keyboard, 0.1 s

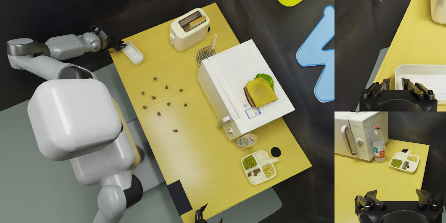R 218 1157 -180, 55 60 57, 72 -1 -69, 89. L -269 1329 787, 49 75 45, 67 0 -74, 27. Camera 1361, 0 97 25, 100 0 0

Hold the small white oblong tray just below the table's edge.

L> w1 x27
